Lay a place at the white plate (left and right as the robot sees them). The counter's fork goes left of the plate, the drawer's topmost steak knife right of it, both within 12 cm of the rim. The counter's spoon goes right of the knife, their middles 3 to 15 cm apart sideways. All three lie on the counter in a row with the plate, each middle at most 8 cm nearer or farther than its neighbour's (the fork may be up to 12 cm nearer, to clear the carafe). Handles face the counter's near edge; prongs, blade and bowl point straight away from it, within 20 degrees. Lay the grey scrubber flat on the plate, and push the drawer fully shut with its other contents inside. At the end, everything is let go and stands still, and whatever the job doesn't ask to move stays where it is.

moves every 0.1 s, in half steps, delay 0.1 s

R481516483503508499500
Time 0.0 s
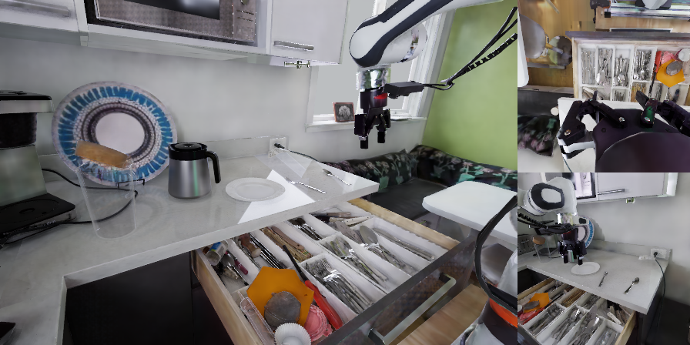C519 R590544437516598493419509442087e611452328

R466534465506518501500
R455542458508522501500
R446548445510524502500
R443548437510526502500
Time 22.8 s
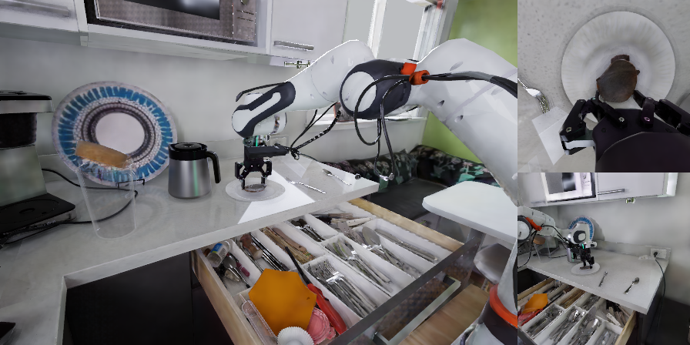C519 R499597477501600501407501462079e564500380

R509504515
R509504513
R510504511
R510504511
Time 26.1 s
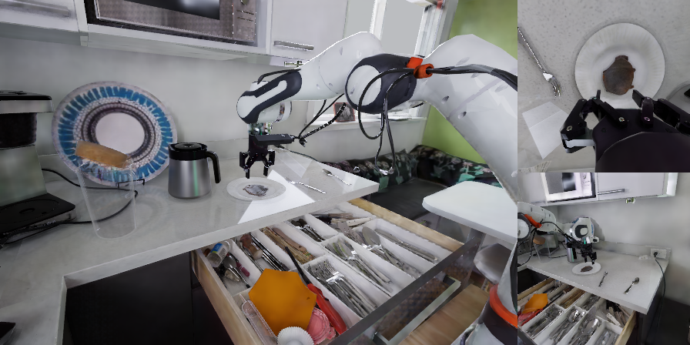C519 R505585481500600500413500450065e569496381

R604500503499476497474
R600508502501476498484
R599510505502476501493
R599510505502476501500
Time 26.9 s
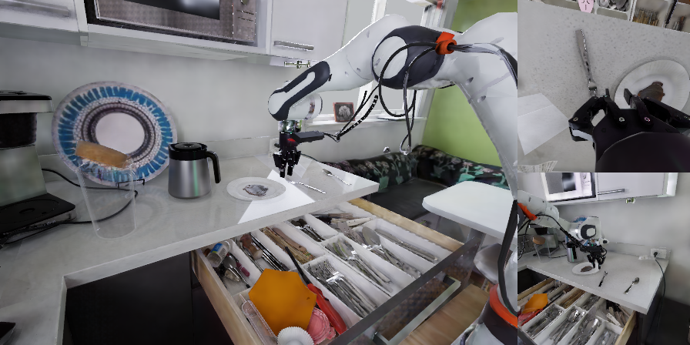C519 R533585485501600498426499433039e580486381

R566504504504484500500
R556504503504486500500
R547504504506486501500
R541504506506486501500
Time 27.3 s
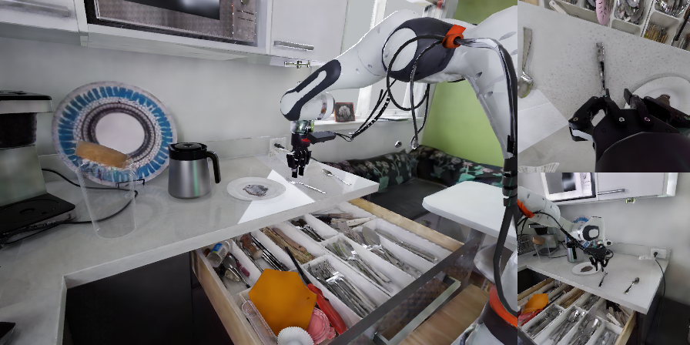C519 R544585486501600497431499427039e585483381

R539504507506488501500
R534504507504490500500
R530504507504492500500
R525504507504494500500
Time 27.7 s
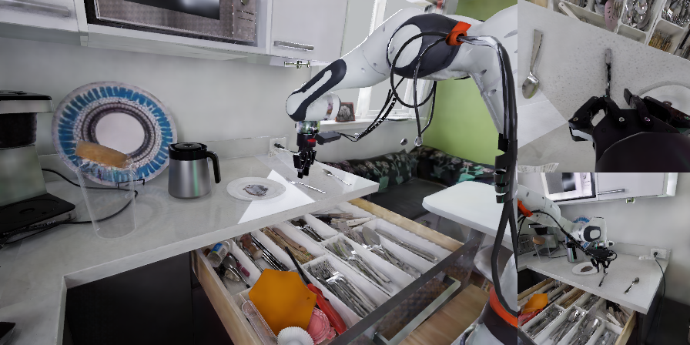C519 R549586486501600498435499424039e587481380

R524504506506494501500
R524504506506494501500
R524504506506494501500
R517502506504496500500
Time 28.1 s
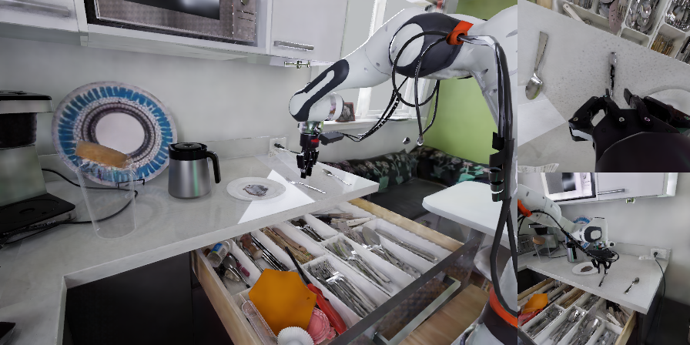C519 R552586487501600498437499423039e588481380

R511502505504496500500
R506502505
R505502504
R505502502
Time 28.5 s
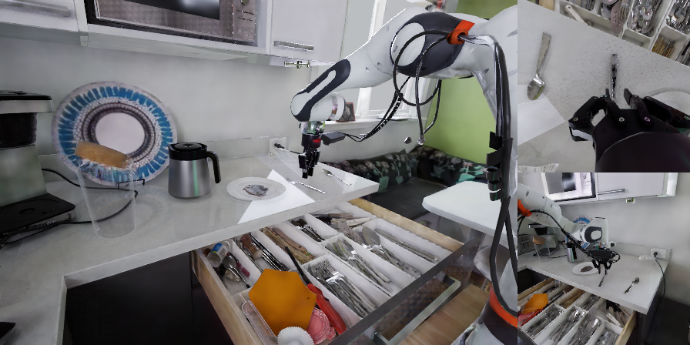C519 R553586487500600498437498422039e589481380

R507502503
R505502502
R504502502
hold
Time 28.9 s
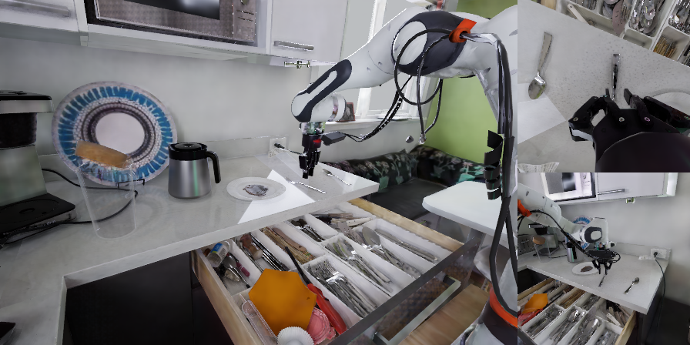C519 R554586487501600499438500421039e589480380

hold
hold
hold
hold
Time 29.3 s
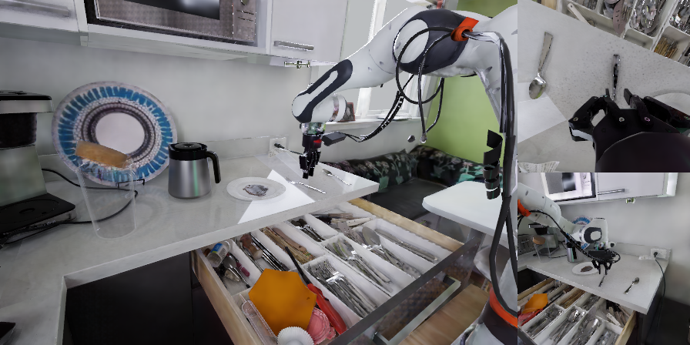C519 R554586487501600500438500421039e589480380

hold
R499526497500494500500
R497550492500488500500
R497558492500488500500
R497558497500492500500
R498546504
